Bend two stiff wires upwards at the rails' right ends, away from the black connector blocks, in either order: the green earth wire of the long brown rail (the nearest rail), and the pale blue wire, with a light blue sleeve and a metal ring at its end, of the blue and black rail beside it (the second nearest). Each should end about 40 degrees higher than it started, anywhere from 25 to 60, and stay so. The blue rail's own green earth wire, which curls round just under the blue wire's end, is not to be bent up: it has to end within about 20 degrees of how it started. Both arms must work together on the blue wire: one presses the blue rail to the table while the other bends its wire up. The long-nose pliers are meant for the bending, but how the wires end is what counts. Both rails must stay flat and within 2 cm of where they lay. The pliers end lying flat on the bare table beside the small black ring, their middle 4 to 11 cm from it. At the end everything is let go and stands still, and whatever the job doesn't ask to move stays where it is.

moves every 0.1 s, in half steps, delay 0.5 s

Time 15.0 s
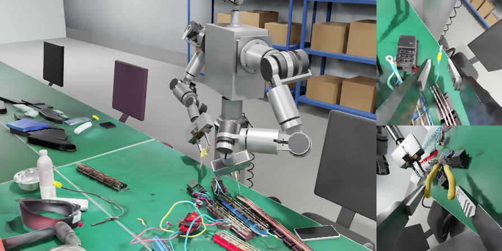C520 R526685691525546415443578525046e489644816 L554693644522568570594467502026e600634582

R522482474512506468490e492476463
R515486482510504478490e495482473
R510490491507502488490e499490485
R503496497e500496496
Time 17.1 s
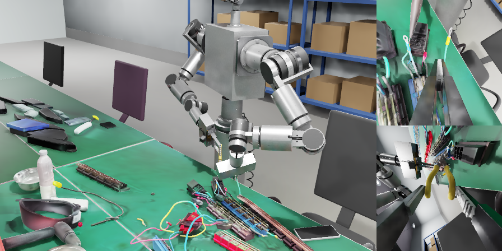C520 R540680677544542421503588548046e485634795 L553695635506576565596477518000e613630581

R500506500 L499508485494492504500
R500508500 L498510478491488507500
R501508498 L500512477490486509500e520578620
R501506498 L499512478490486509500e492600661
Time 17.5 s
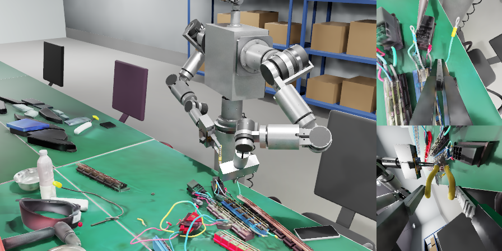C520 R540681676544542421503588548046e486635795 L552696630497579562595483526000e618629582

R500504500 L497508490494488504500e463572636
R500504500 L496512494497492503500e482526560
R500506500 L496516492497494503500e506502517
R501504498 L502518490497496503500
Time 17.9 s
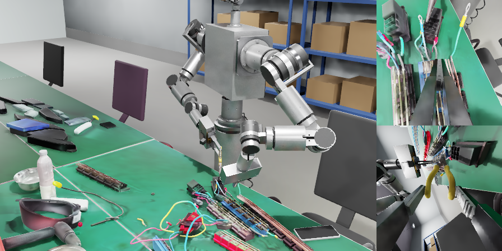C520 R540683676544542421503588548046e486635795 L553699624488581557594490533000e621636595

R501504498 L499518491497496503500
L500516494497496503500
R500502500 L500514494
R500504500 L500512494499496502500
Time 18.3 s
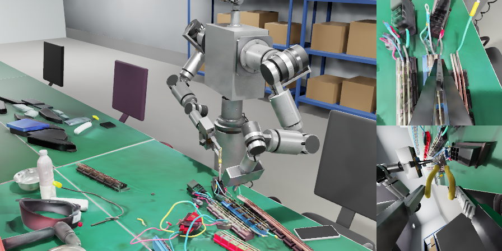C520 R540684676544542421503588548046e487635794 L552701622482583553592495539000e619648617

L500510494e495506519
L500510494497496501500e492506521
R501502498 L498510495
L499508497
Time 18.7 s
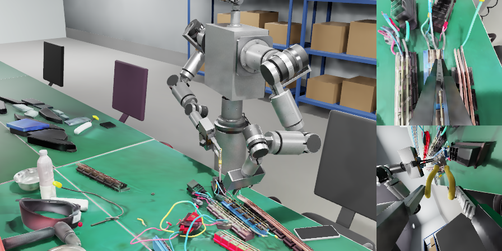C520 R540685676544542421503588548046e487635794 L552705621479583551591497541000e620648619

L500508496499498502500
R500502500 L500508496
hold
R499504497 Le491506514
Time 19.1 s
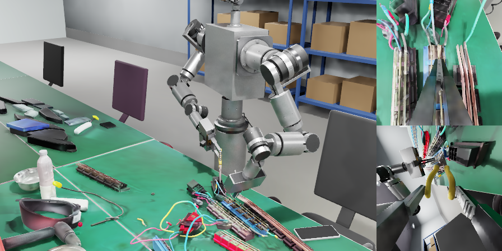C520 R540686676544542421503588548046e487635794 L551707619477584549590499544000e620649621

R499506497 L500502500e489506517
R501504498 L500504500
R501504496 L500504500
R500504496 L500504500
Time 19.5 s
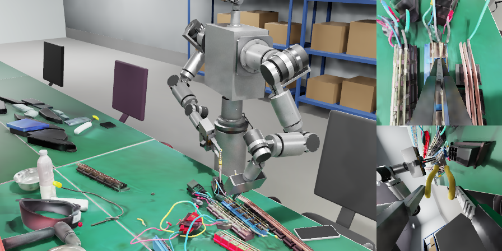C520 R540686676544542421503588548046e488635794 L551708619476584549590500544000e620649622

R499504497
R499504497 L500504500
Le487506517
L502502501e486508520
